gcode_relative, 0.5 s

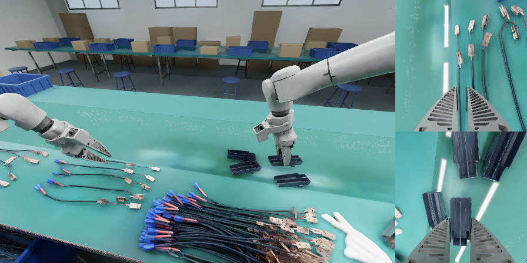R 366 -339 71, 2 -34 -94, 100 7 -1, 44. L 376 420 65, 28 -37 -89, -90 23 -38, 21. Base. Camera -115 23 564, 81 0 -59, 0 -100 -1

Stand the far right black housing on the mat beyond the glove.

T1 G91 G1 X-102.8 Y-81.8 Z2.7 A-0.2 B0.7 C-9.4 S39.8
T2 G91 G1 X0.0 Y0.0 Z0.0 A0.0 B0.0 C0.0 S21.0
